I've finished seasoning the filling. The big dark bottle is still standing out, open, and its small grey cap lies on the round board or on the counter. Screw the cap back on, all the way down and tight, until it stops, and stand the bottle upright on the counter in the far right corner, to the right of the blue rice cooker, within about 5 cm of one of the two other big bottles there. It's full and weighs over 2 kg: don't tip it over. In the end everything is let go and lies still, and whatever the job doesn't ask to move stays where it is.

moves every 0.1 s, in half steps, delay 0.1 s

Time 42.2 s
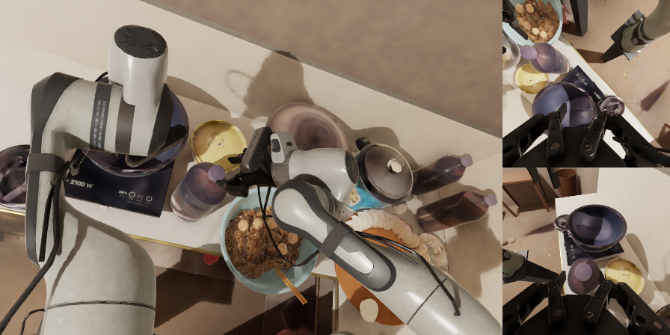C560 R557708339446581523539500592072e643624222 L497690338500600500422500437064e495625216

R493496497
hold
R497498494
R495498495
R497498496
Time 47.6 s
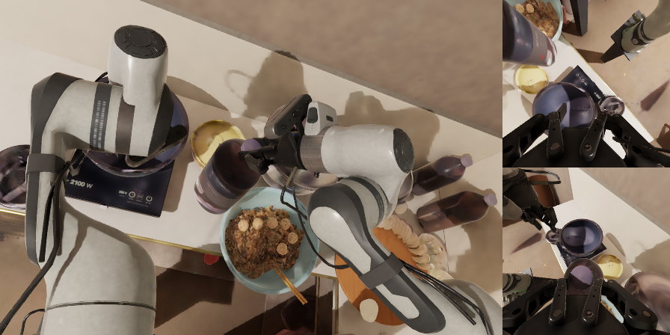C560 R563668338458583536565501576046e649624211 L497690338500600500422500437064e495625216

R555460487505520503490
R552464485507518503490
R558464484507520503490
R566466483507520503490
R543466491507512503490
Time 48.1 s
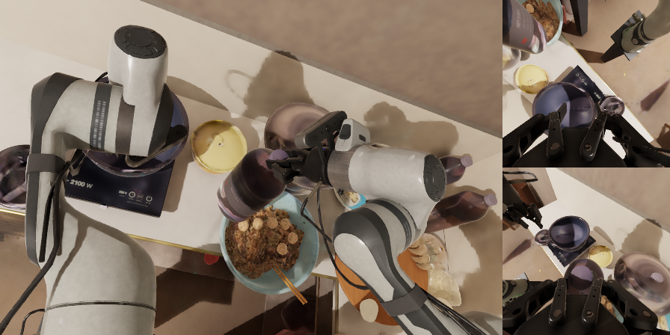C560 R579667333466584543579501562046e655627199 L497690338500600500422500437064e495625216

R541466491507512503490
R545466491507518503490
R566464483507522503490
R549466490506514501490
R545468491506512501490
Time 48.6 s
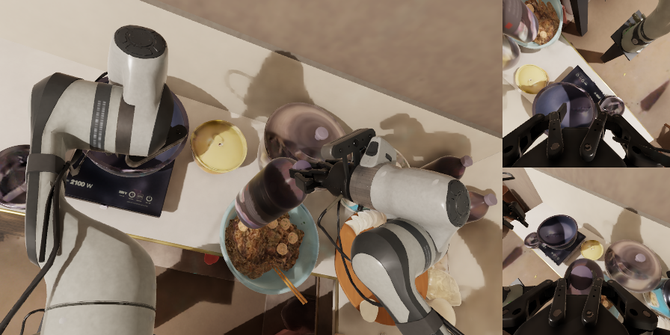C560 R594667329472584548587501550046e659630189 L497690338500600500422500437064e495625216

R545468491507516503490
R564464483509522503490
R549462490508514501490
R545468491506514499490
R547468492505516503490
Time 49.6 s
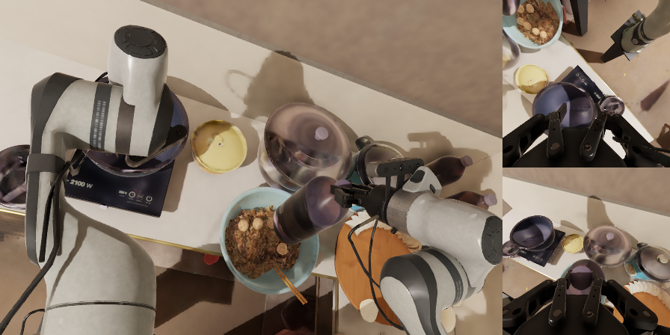C560 R621667322487584553597501523046e659637173 L497690338500600500422500437064e495625216

R552464496508512499490
R550468498506512499490
R551466502506516501490
R569464499508520501490e474504480
R553464499508512497490
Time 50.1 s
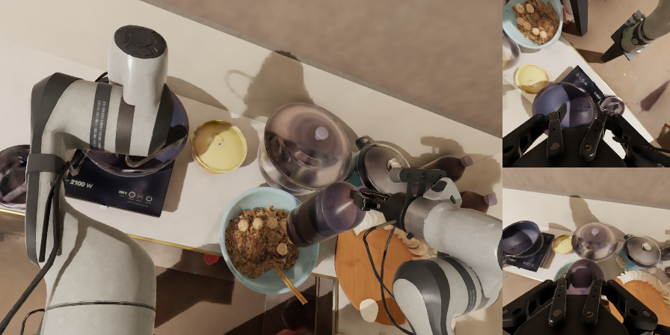C560 R636667319495584554600501508046e656639168 L497690338500600500422500437064e495625216

R551468502506510499490
R551466504506514501490
R570464505508518501490
R554462505508512497490
R554464507508512497490
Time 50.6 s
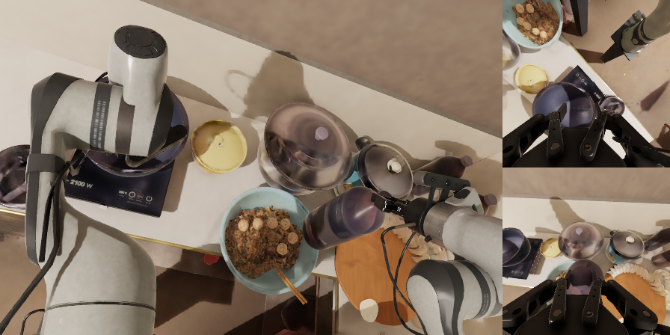C560 R651667318502584555600501495046e652639165 L497690338500600500422500437064e495625216

R554466509506516499490
R572466508506518499490
R554464507508512497490
R554462505508512497490
R556464507508514499490
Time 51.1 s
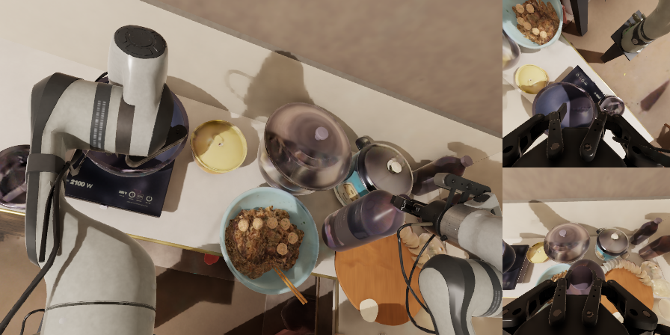C560 R666667318510584554598500482046e649638166 L497690338500600500422500437064e495625216

R574466508506518499490
R556466507505512495490
R552462508507512495490
R554462507508514499490
R574464508508518499490
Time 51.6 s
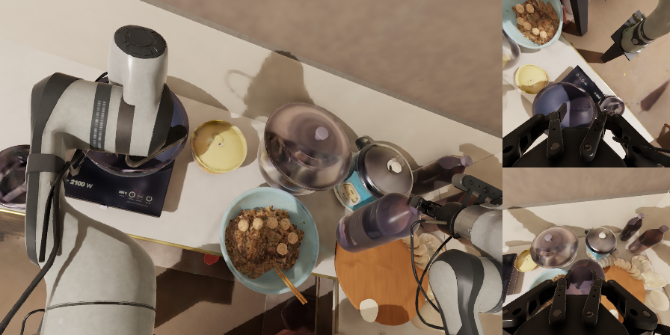C560 R679667317517584552595500469046e646636168 L497690338500600500422500437064e495625216

R556466507505512495490e479484518
R554462507505512495490e479484520
R558462507506514497490
R574464508506518497490
R554464507505512495490
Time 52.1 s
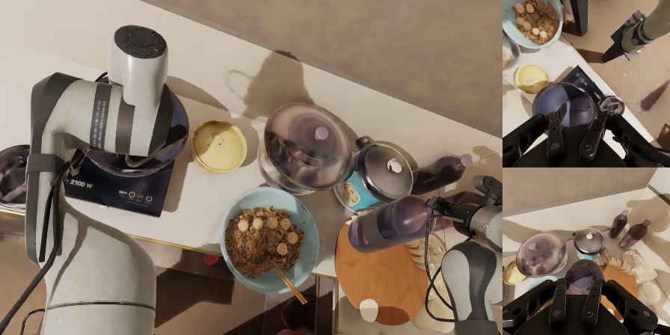C560 R695667317524584549590501456046e643633172 L497690338500600500422500437064e495625216

R550462508507510495490
R548462506508512497490
R556464507506512497490
R542466507505508495490
R534462509505506495490
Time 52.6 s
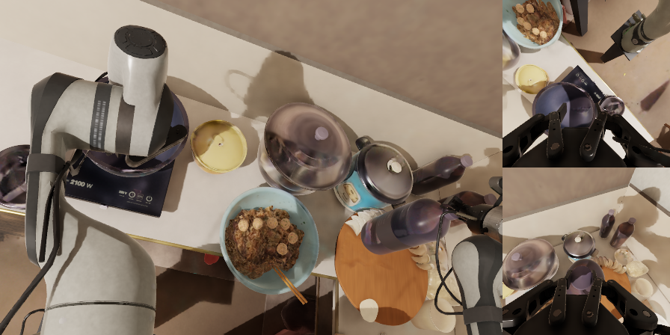C560 R707667317529584546584500446046e642630177 L497690338500600500422500437064e495625216

R526462508508506497490
R528464508506506497490
R525466506505504495490
R523464506505502495490
R517464507505502495490
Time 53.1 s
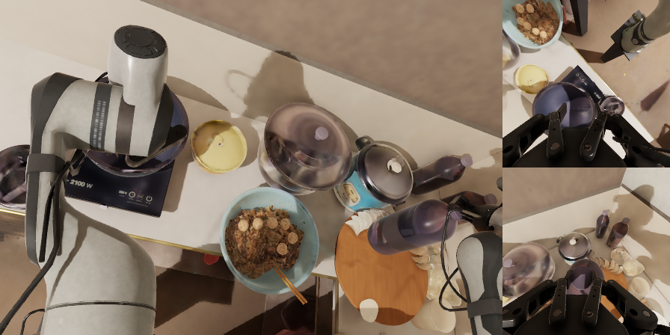C560 R713667317532584544581500442046e642629180 L497690338500600500422500437064e495625216

R517464507506502497490
R517462507506504497490
R519462507505504495490
R513464508505502495490
R507466507505500495490
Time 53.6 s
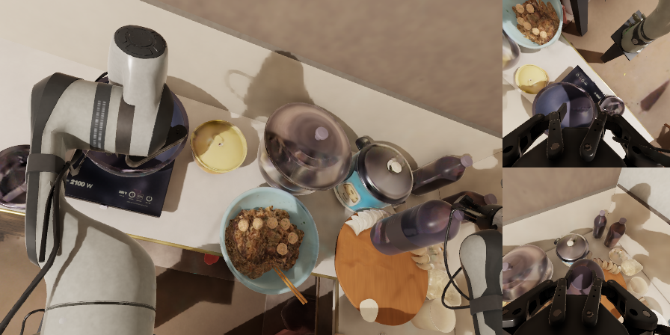C560 R716667317533584543580500440046e642628181 L497690338500600500422500437064e495625216

R505464505508498497490
R505464505508498497490
R505464505505500495490
R503464508505500495490
R503474506
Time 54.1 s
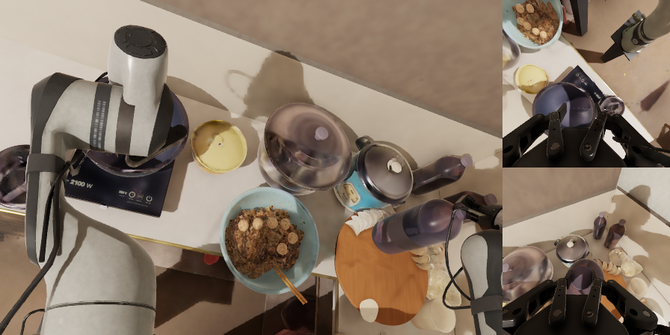C560 R716665317534583545580500440046e642628181 L497690338500600500422500437064e495625216

R504490501
hold
R500496502
R500492502
R498496502
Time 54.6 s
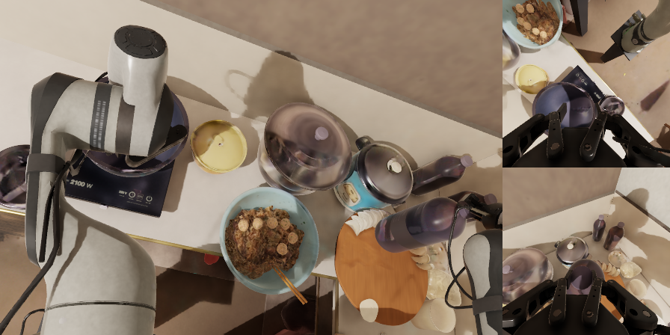C560 R717663317535582546580500440046e642628181 L497690338500600500422500437064e495625216

hold
hold
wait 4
R510498500
R521498503
R546500509
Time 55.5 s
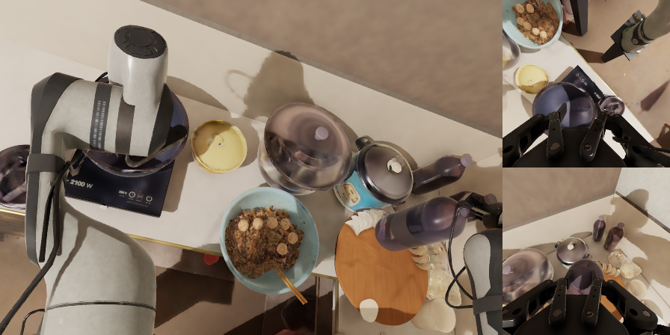C560 R717662318535582546580500440046e642628182 L497690338500600500422500437064e495625216

R563502514500502500490
R572500517
R570498517
R567498515500502502490
R568500517
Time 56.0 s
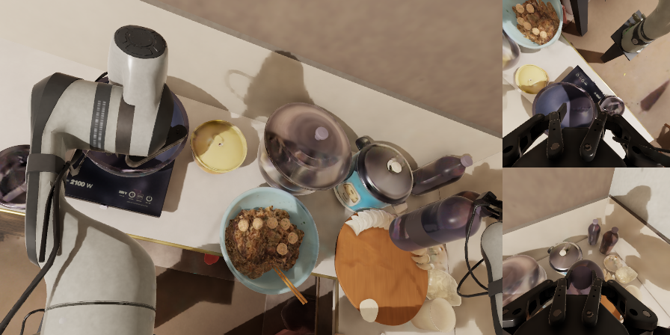C560 R734662320536582545579500438045e645626192 L497690338500600500422500437064e495625216

R568500519
R572498521500502500490
R547498513
R542500519
R549502526502502502490
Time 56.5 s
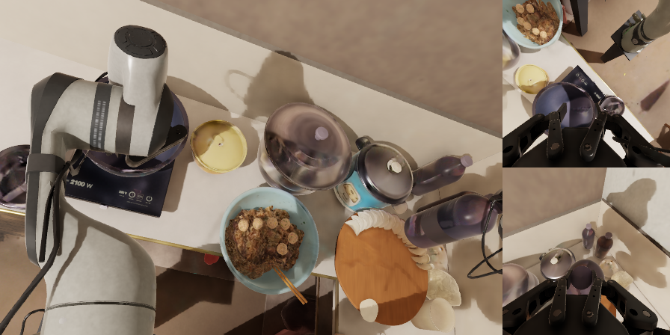C560 R749662324537582544577499437046e647624207 L497690338500600500422500437064e495625216

R565502536
R566500546500504498490
R559498549
R555496550500504500490
R532496525
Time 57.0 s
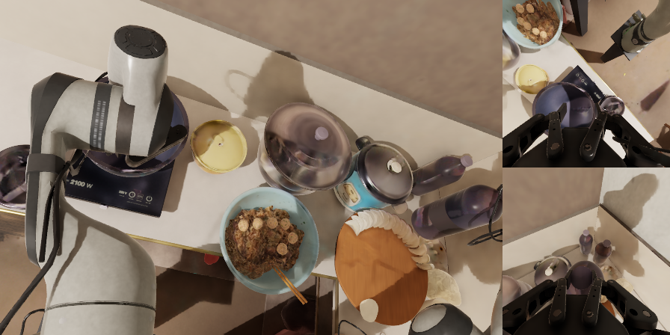C560 R763664336538582543576499435045e646626232 L497690338500600500422500437064e495625216

R534494521
R541490528502504502490
R555496550502506502490
R539502540
R535496531
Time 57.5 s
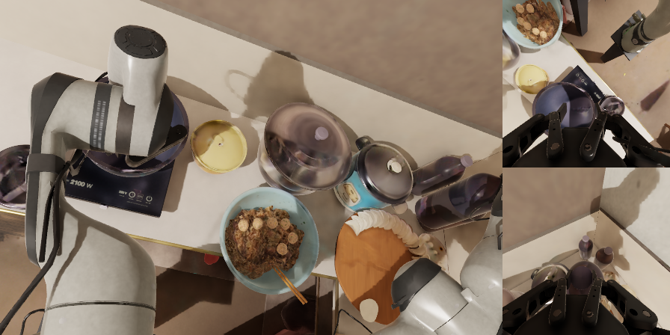C560 R771665347538582542575499434045e650636252 L497690338500600500422500437064e495625216

R541490528502506502490
R553498536500506500490
R549528541500508500490
R542536534502508500490
R529520516502506502490
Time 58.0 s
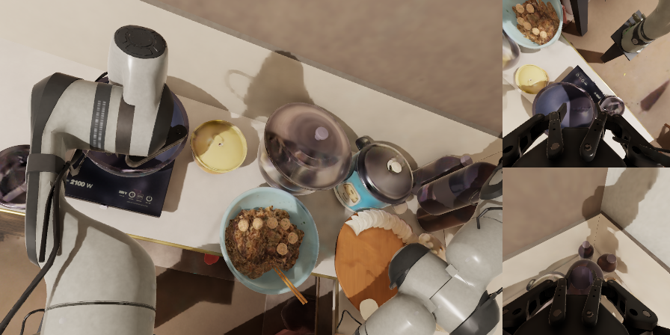C560 R779670359539582541573499432045e661648262 L497690338500600500422500437064e495625216

R522530500502508500490
R521544491502508500490
R517556491502508498490
R515562491500508498490
R512556488502508500490
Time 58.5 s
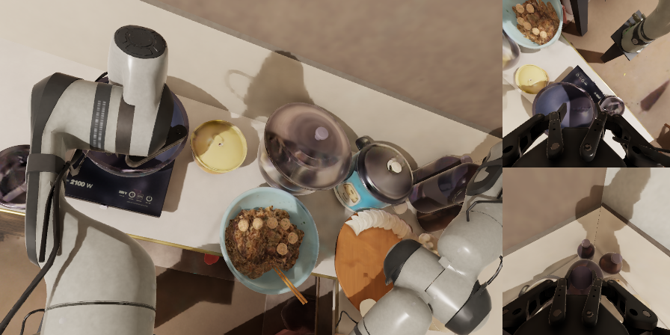C560 R782684363540583540571500429045e662652266 L497690338500600500422500437064e495625216

R513556482502508500490
R513538480502506500490
R511538482502506498490
R512542486502508498490
R510560486502508498490
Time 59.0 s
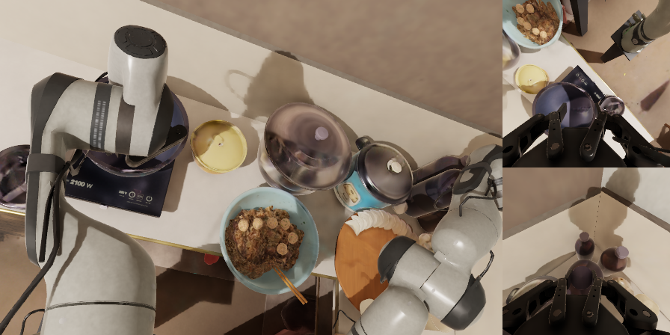C560 R782698363541583538568500427045e659652268 L497690338500600500422500437064e495625216

R512562484502508500490
R513544482502508500490
R515522481502508498490
R514510486502506498490
R512512484500506498490
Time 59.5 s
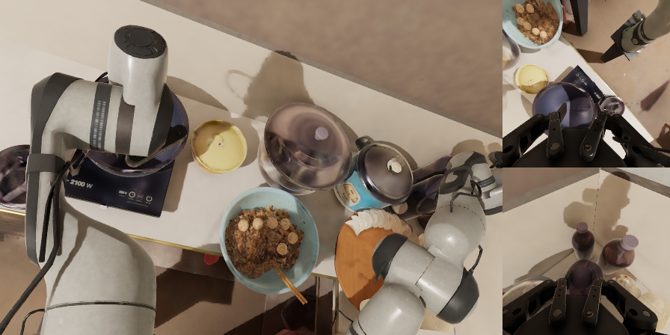C560 R782713363543582537565500424045e658654270 L497690338500600500422500437064e495625216

R512512484500506500490
R513508482502506498490
R515504483502506498490
R515500483502506498490
R514500484500506500490
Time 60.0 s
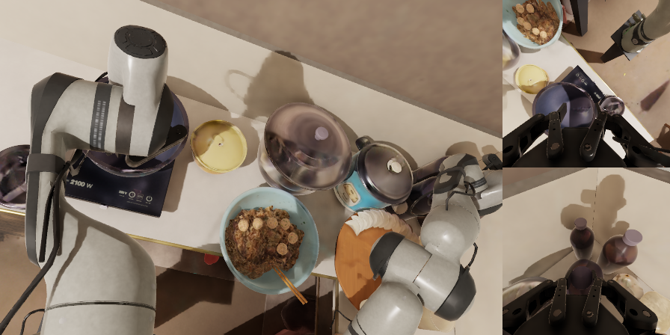C560 R782717363544582536564500423045e657655271 L497690338500600500422500437064e495625216

R511506482500508500490
R511506482500506500490
R511510482
R509512480
R509512480
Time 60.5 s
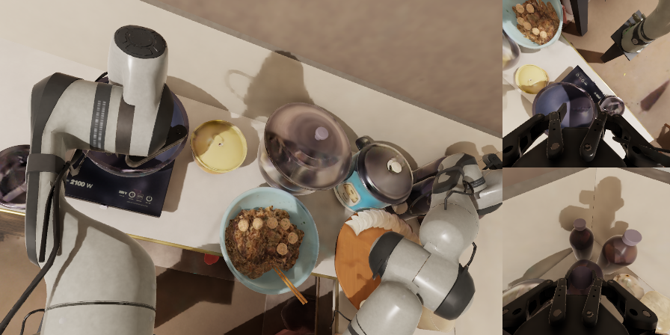C560 R782717363545582536562500422045e657656272 L497690338500600500422500437064e495625216

R509512480
R509512480
R509512480
R505512483
R502512488
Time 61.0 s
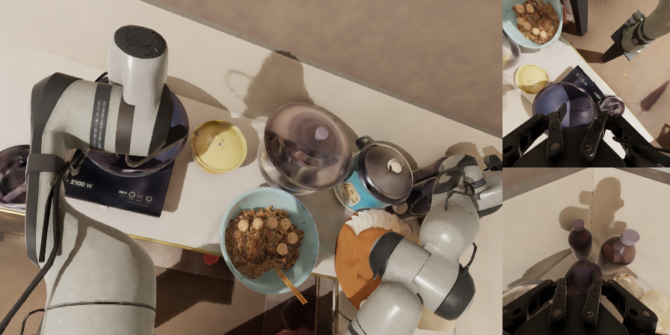C560 R783717362545582536561501421045e657656272 L497690338500600500422500437064e495625216

R500510490
R501510492
R501510492
R501510494
R501510494
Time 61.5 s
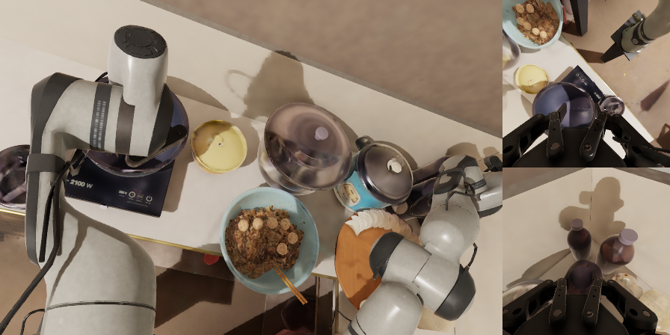C560 R784718362545582536561501421045e657656271 L497690338500600500422500437064e495625216

R499510494
R499510496
R499510496
R499510496
R499510496
R499510496
R499510496
R500506498498502500527
R500500500498502500527
R500500500498502500527
R499496504500502500519
R494490503500500502509
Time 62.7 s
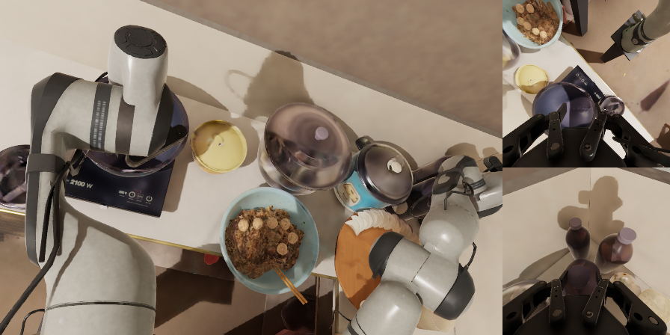C560 R784718361546582534561499420067e657655271 L497690338500600500422500437064e495625216

R492486499
R483466493
R476448488
R463430482
R462422476
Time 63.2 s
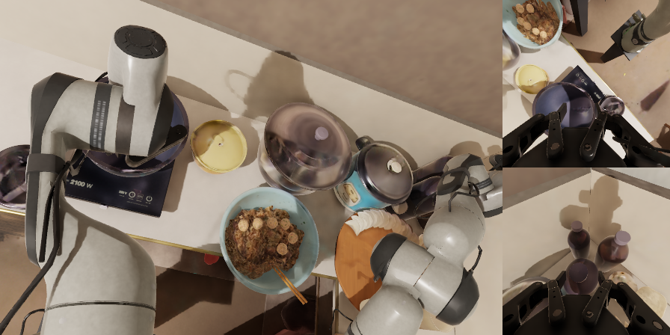C560 R781710359546582534561499421072e654651269 L497690338500600500422500437064e495625216

R464428476
R467438481
R478460489
R485474494
R493490497
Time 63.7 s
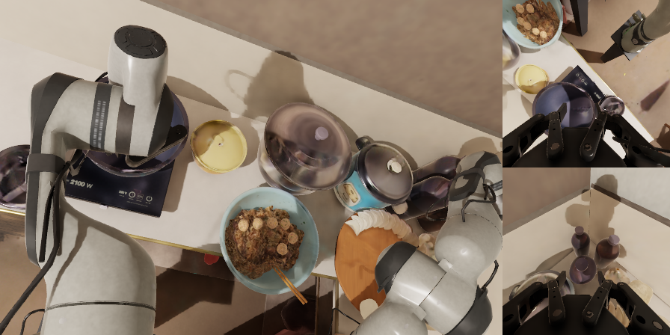C560 R774695354545582534561500421072e648642262 L497690338500600500422500437064e495625216

R496496501
R495498505
R497496505
R497496505
R498496502
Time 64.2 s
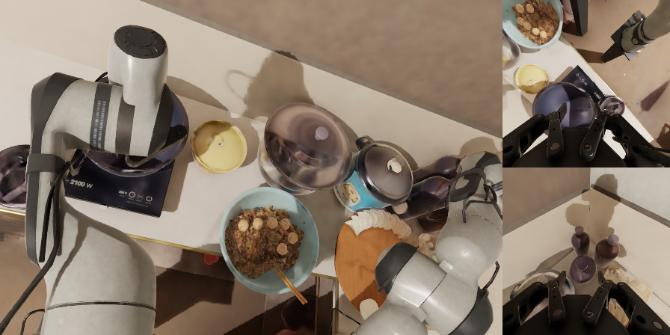C560 R774695353545582534561500421072e648641261 L497690338500600500422500437064e495625216

R498496502
hold
hold
hold
hold
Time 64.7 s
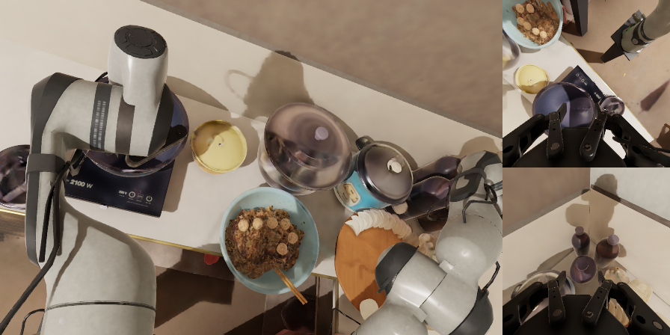C560 R773694354545582534561500420072e648641261 L497690338500600500422500437064e495625216

hold
hold
hold
hold
hold
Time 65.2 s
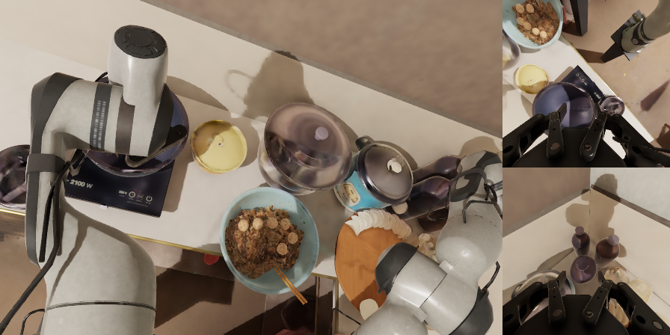C560 R773694354545582534561500420072e648641261 L497690338500600500422500437064e495625216

hold
hold
hold
hold
hold
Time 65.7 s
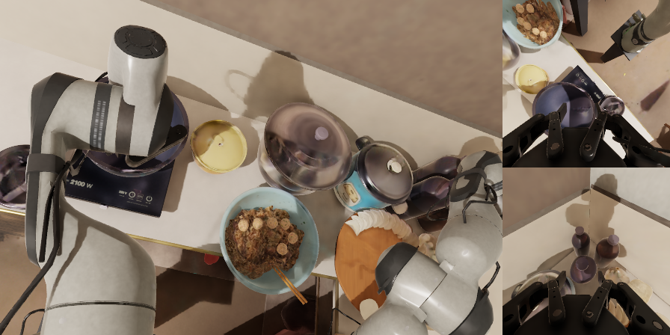C560 R773694354545582534561500420072e648641261 L497690338500600500422500437064e495625216

done
